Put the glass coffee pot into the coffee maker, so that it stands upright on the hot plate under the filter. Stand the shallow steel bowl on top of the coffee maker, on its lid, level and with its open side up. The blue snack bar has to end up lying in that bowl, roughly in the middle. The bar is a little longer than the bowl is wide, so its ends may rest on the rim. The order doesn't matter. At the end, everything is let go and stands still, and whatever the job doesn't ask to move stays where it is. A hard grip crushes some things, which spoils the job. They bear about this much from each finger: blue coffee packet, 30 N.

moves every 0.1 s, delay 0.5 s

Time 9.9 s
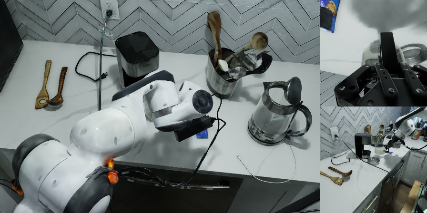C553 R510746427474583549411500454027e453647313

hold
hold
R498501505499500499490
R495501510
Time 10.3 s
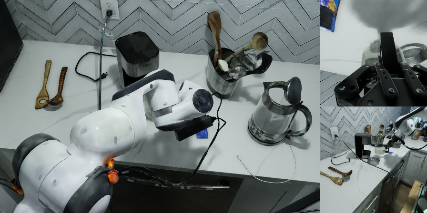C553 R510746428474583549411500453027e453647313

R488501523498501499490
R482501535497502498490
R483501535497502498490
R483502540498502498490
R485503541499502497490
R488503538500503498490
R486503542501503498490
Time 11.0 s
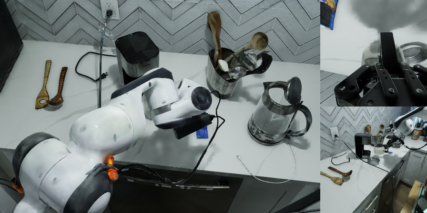C553 R507745431474584548412499453027e452647315

R485502544501504499490
R487504538501504499490
R489504537501504499490
R491503533502503499490
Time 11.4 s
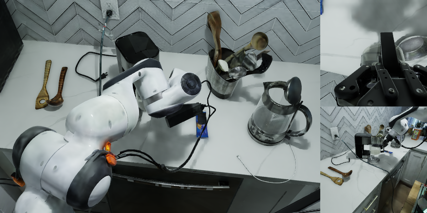C553 R500746441474585545412499452027e451649322

R494503527502503499490
R495503524502503499490
R496503521502504499490
R496503519502504499490
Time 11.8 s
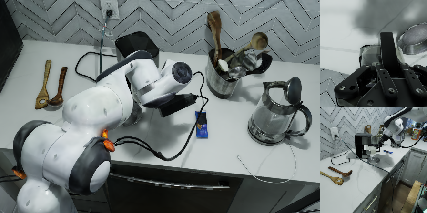C553 R495746451474585545412499452027e449650328

R497503518502504500490
R497503516502503500490
R499506514502503500490
R499508512502503500490
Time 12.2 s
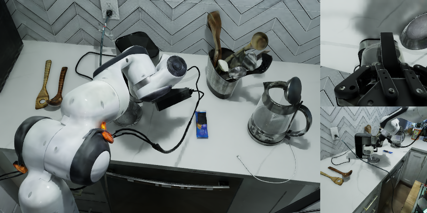C553 R492746457475586545412499452027e448652332

R499511510502503500490
R500510508502503499490
R500510507502503499490
R500510507501502499490
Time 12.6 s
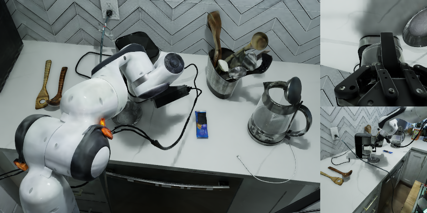C553 R491746460475586545412500452027e448652334

R500510506
R501510506
R501510506
R501509505
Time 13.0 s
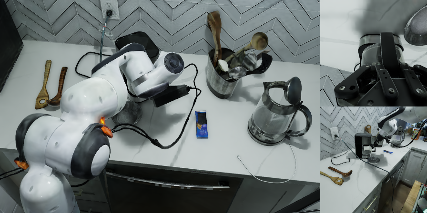C553 R491746461474585546412499453027e448653335

R501509505
R501508504
R501507502
R500505500
R500505500
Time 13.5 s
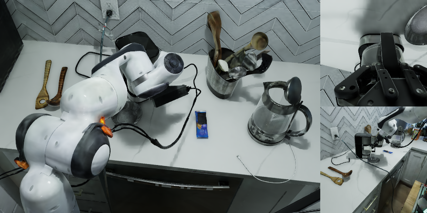C553 R491747462475585546411499453027e448653336

R500505500
R500505500500500499532
R500505500500500499532
R500505500500500499531
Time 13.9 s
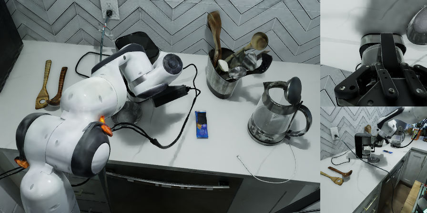C553 R491748463476585547411500454027e448653336

R500503498500500500522
R501499497500500500513
R502496497
R502495496
R501495496
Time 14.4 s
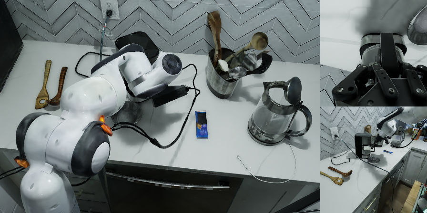C553 R490749463476585547411500455045e447654337

R501495496
R500496497
R499497497
R498500497
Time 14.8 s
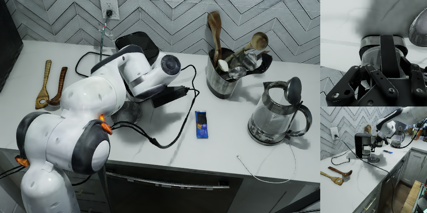C553 R490750464477585547411501455058e447654338

R498501496
R498502496
R498502497
R499501497
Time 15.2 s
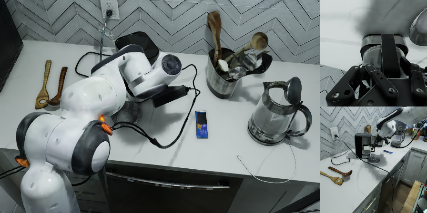C553 R491749464477585548411501455058e447654337

R499500498
hold
hold
hold
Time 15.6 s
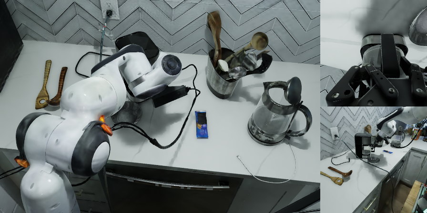C553 R491749463477585548411501455058e447654337

hold
hold
hold
R503497496
R505493492
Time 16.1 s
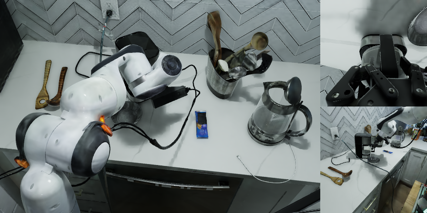C553 R491749463476585547411500455058e447653337

R511483480
R515473469
R520466451498503501500
R521462438496505501500
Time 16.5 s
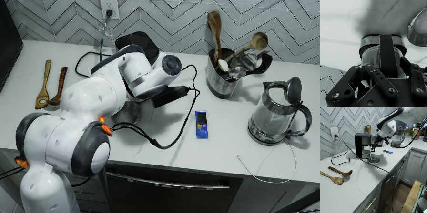C553 R491749462476585547411501454058e448653336

R528480436490511500508
R533499439485516498508
R546519456481519497506
R557532474479521496500
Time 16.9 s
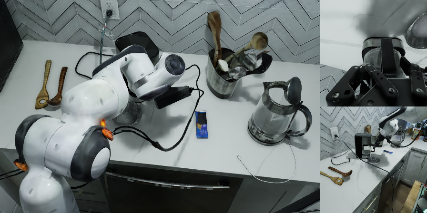C553 R496744456478586546411502454058e449651330

R568538490478521495500
R577541501477521494500
R582544508476521494500
R583546512476520493500
